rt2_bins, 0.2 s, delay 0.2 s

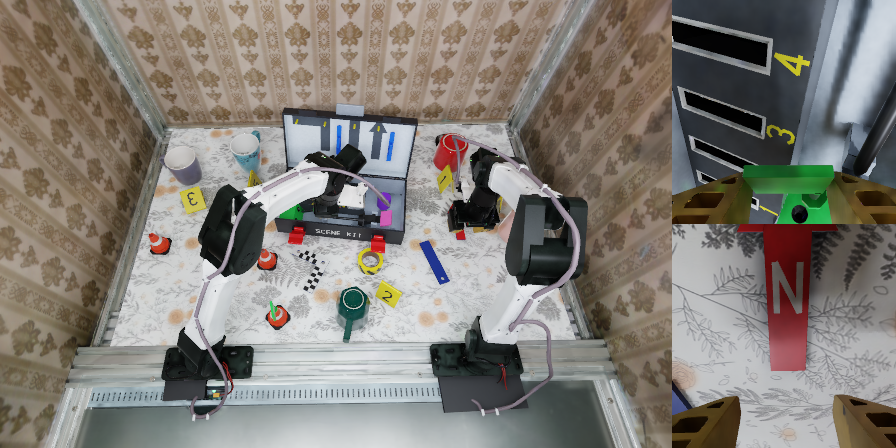R 318 -329 52, -1 0 -100, 1 -100 0, 45. L 396 40 66, 36 11 -93, -93 -3 -36, 35. Camera -159 8 901, 51 0 -86, -1 -100 -1

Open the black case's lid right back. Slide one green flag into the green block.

0 128 128 121 128 128 128 131 128 128 128 128 128 128 188
